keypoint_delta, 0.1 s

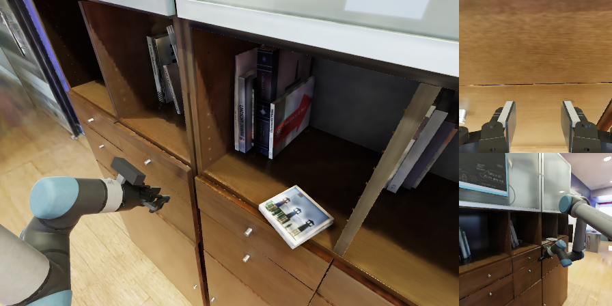R -196 543 467, 46 66 59, 77 3 -64, 36. Camera 430, 0 64 77, 100 0 0

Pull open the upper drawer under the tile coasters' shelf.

R593460411506479515514480510
